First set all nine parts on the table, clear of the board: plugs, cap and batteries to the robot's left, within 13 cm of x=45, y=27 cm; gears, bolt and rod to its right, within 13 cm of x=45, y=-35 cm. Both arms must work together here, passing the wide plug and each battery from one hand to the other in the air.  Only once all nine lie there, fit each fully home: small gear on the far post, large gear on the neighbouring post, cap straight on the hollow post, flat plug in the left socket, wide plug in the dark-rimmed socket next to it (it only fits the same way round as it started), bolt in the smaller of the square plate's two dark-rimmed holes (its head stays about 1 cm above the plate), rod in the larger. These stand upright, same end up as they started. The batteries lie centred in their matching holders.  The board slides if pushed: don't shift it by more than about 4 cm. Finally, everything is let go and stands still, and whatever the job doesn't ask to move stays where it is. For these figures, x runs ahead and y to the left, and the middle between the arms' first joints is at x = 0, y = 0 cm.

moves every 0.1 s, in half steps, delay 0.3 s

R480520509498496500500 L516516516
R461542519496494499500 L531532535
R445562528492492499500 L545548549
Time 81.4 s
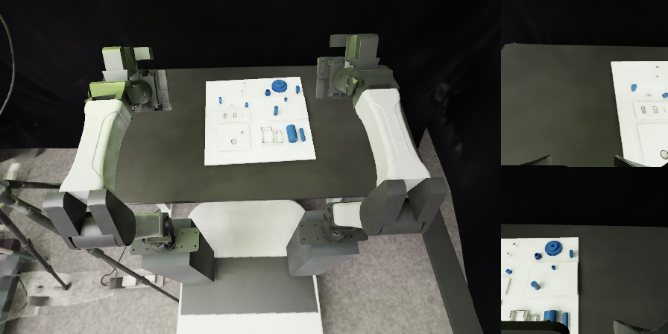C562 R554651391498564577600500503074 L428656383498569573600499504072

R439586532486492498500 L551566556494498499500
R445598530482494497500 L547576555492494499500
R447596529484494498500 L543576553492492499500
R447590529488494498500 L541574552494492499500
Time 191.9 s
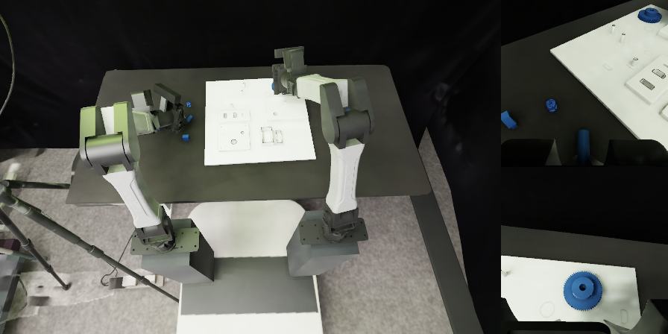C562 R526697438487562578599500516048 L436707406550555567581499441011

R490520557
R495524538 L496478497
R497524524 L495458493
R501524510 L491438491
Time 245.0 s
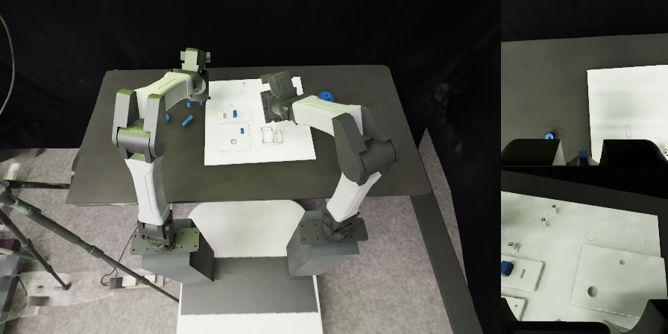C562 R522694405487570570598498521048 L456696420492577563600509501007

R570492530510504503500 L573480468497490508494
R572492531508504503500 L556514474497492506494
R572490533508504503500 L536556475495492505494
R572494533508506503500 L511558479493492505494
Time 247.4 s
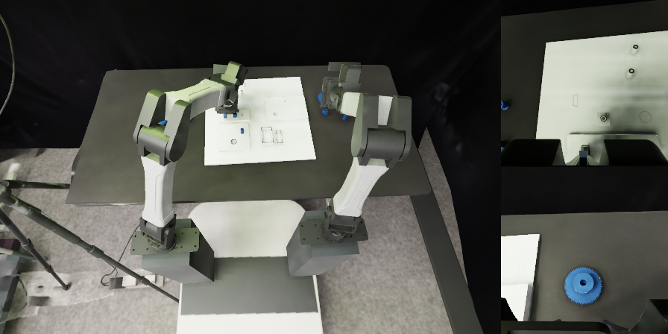C562 R568697421504563578600499496048 L472701412485578561599515505007

R498496514 L500496500
R499500510
R499502504
hold
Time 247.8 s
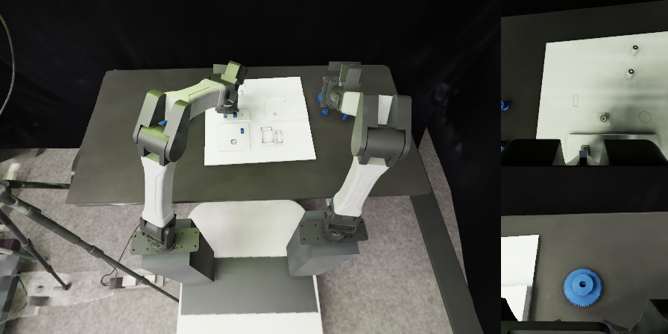C562 R568696423503562579600500497048 L472700412485578561599515505007

hold
hold
hold
hold
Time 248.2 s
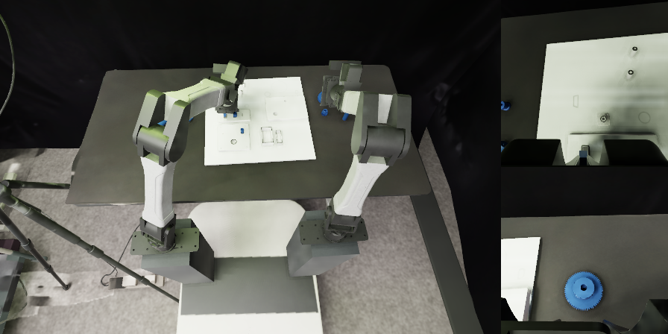C562 R568697423501562579600500498048 L472700412485578561599515505007

hold
R502508516 L500504500
R501514533 L500506500
R502518545 L500506500
R500518542 L500506500
R498512530 L500504502
R496510526
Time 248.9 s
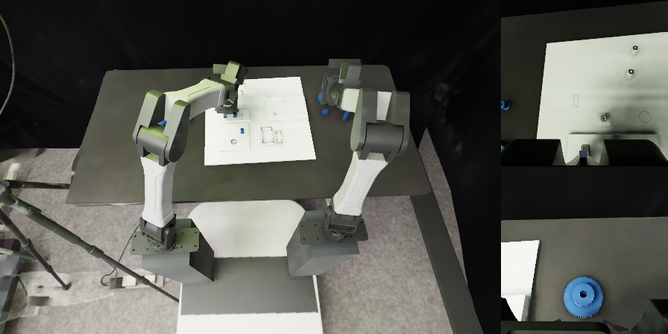C562 R569698428501562579600500498048 L472701412485578561599515505007

R497510522502502500500 L501500504
R497510520 L501500504
R496508514 L501500504
R498508512
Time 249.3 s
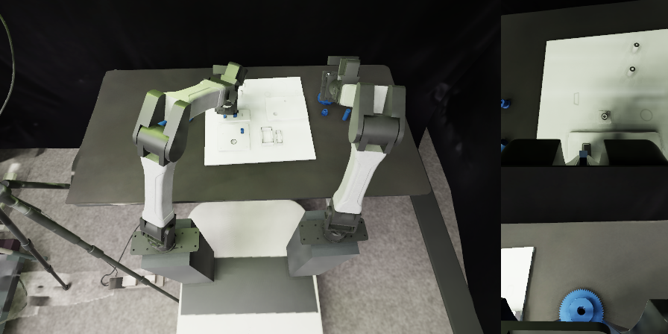C562 R569700433501562579600500498048 L472701412485578561599515505007

R498508514
R498506512
R497510510
R497512510
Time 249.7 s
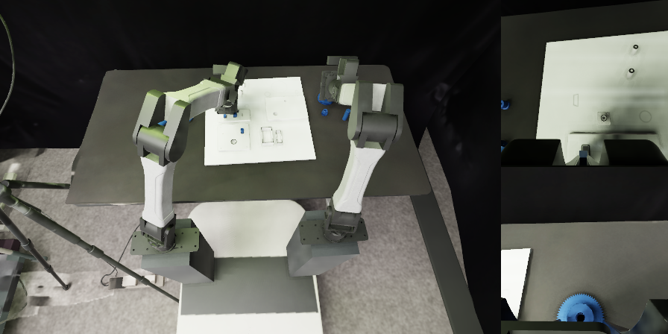C562 R570702434501562579600500498048 L472701412485578561599515505007

R497510510
R497506508
R495500503
R497498504
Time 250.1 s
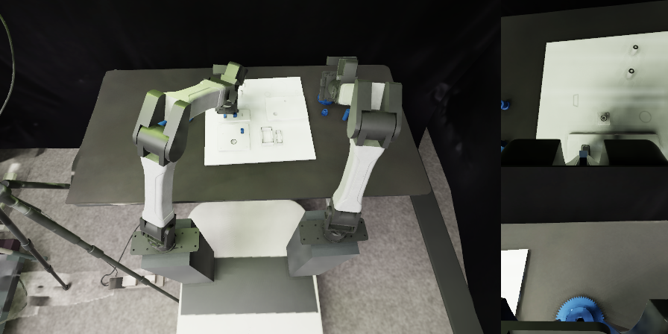C562 R570704435501562578600500498048 L472701412485578561599515505007

R495498503
R495498503
R496500501
R496500499
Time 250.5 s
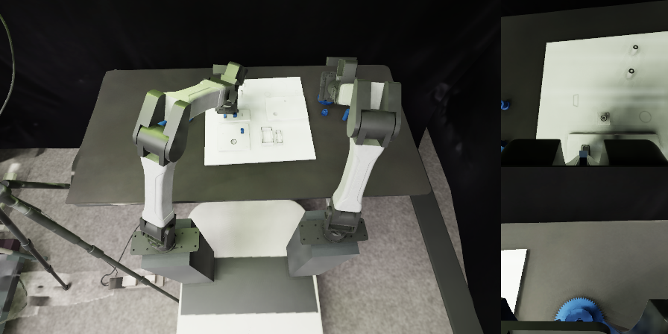C562 R570704436501561579600500498048 L472701412485578561599515505007

hold
hold
hold
hold
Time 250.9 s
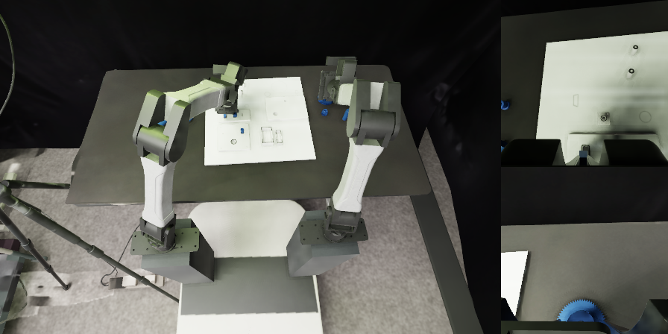C562 R569704436502561579600501498048 L472701412485578561599515505007

R500502498500500500469 L502504500
R500502498500500500469 L502506500
R500502498500500500482 L500506500
R498504498498498500488 L500508502
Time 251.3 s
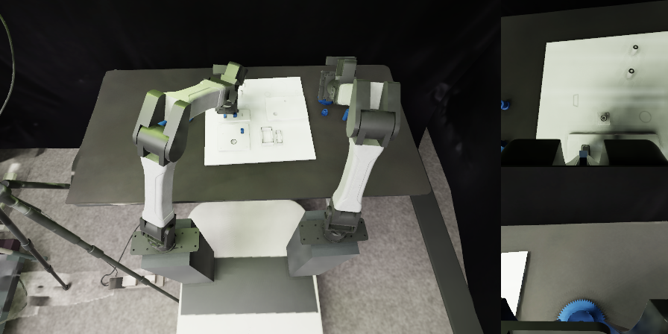C562 R569704436502561579600500497033 L472701412485578561599515505007

R498504498498498500488 L500510500
R499504496498498500488 L500510500
R499492496 L500512498
R499482496 L500512498
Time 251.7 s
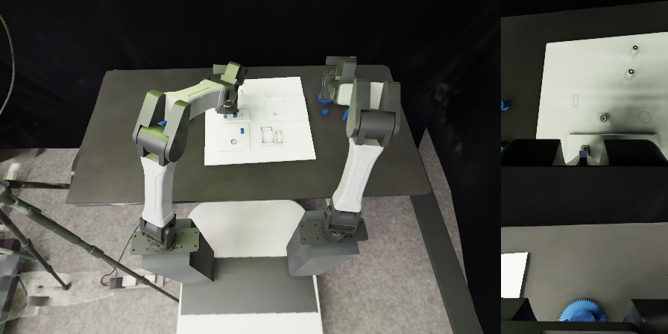C562 R569704436502561580600500497030 L472701412485578561599514505007

R499476496 L500514498
R500468498 L498514498
R500464498 L498514498
R500462498 L499514496
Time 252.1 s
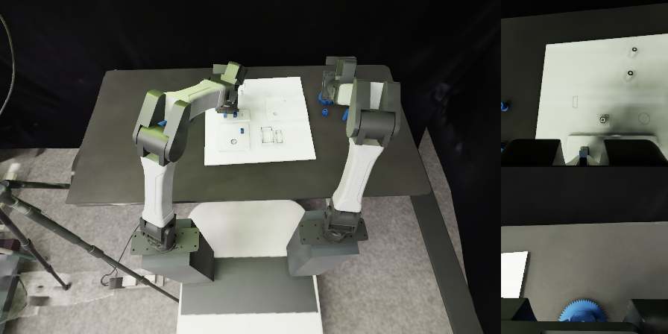C562 R569704436502561579600500497030 L472701413486577562599514505007

R500462500 L499514496
R500464500 L497514493
R500462500 L497514493
R500462502 L499510496
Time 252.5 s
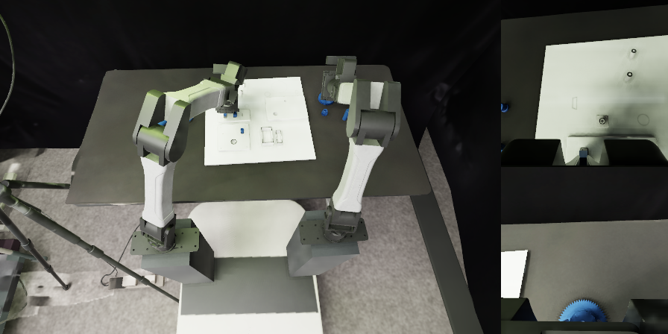C562 R569704436502563578600501497030 L473701413486577562599514506007

R500462502 L500504498
R501464504 L502504498
R501472506506500499490 L502504498
R501486504 L504504499
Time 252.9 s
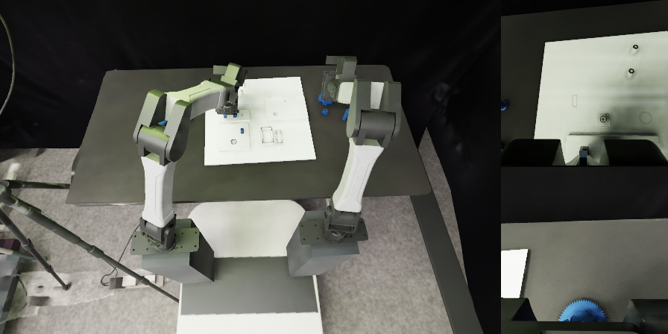C562 R569703435502563577600501497030 L472702412485577562599514505007

L504504501
R500508500 L504506501
R500508500 L502506502
R500506500 L502506502
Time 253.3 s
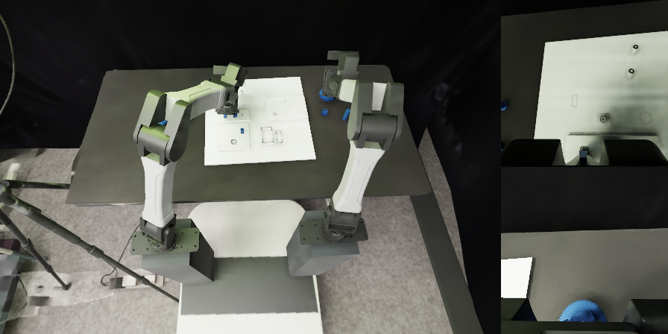C562 R569698436502561579600500497030 L472702412485577562599514505007

R500506500 L501506504
R500506500 L501508504
R500506500 L500506502
R500506500 L499508504
R500506500 L500508502
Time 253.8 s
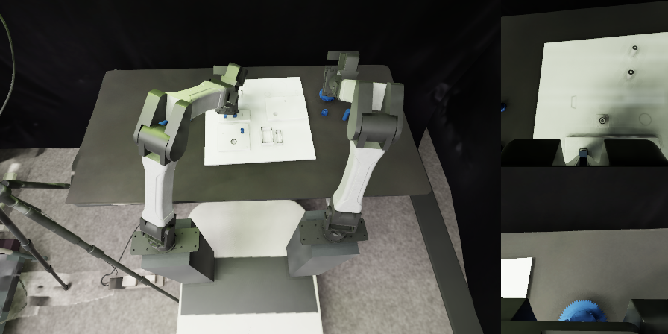C562 R569698436502561579600500497030 L473702413486577562599514506007

R500506500 L500508502
R500506500
R500506500
R500506500
R500506500
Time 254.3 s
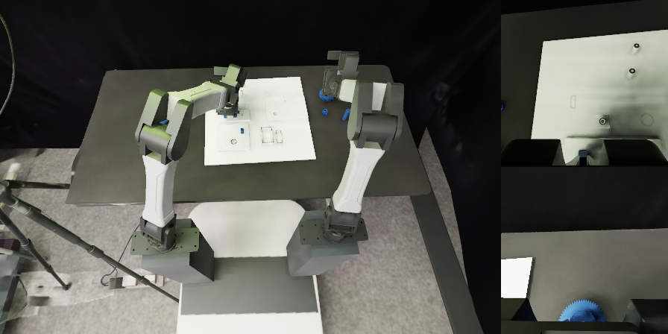C562 R569698436502561579600500497030 L472704413485577562599515506007

R500506500
R500506500
R500506498
R500506498
R500506498
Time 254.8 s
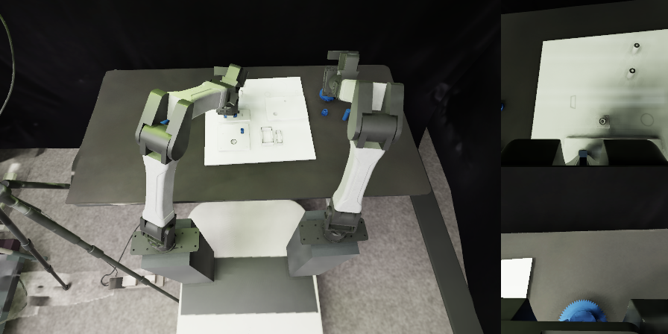C562 R569698436502561579600500497030 L472704413485578561599515506007

R500506498
R500506498
R500504498
hold
hold
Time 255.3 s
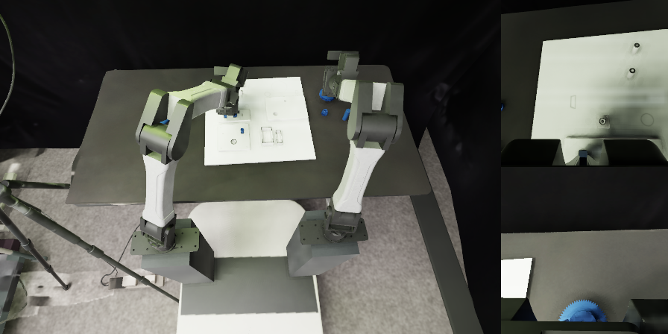C562 R569699436502561579600500497030 L472704413485578561599515505007

hold
L500500500507500491494
L498502498515500482494
L499504496522502475494
L499506496525502469494
L500502498517502478494
L500502498510500485494
